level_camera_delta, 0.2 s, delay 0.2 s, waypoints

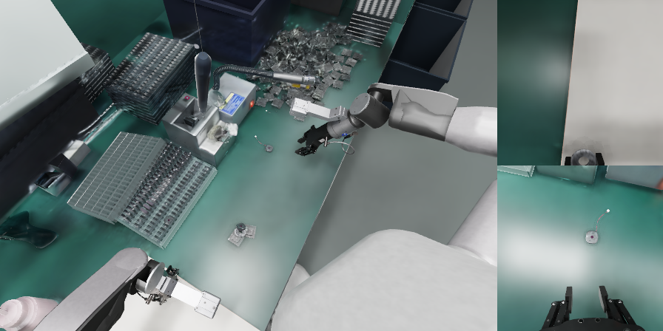R 164 781 493, -48 86 14, 29 0 96, 34. L -204 835 88, 0 100 1, -38 1 -93, 32. Camera 879, 0 88 48, 100 0 0

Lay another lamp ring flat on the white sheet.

R500499501500500500501 L492522486498499500491
